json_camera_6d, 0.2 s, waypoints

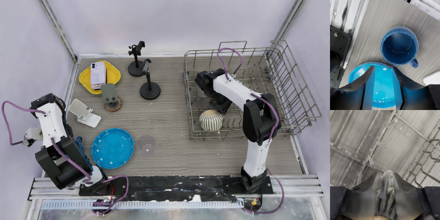R 269 3 1003, 58 29 76, 54 56 -63, 24. L -397 148 886, -27 73 63, -44 -67 59, 27. Camera 968, -1 -50 -87
{"right": {"position": [0.269, 0.003, 1.003], "rotation": [0.606, -0.777, -0.171, 0.542, 0.561, -0.626], "gripper": 0.024}, "left": {"position": [-0.397, 0.148, 0.886], "rotation": [-0.855, 0.117, -0.506, -0.443, -0.672, 0.593], "gripper": 0.027}}

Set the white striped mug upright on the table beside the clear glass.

{"right": {"position": [0.271, 0.005, 1.005], "rotation": [0.598, -0.784, -0.167, 0.543, 0.549, -0.636], "gripper": 0.023}, "left": {"position": [-0.397, 0.147, 0.886], "rotation": [-0.854, 0.118, -0.506, -0.444, -0.672, 0.592], "gripper": 0.028}}
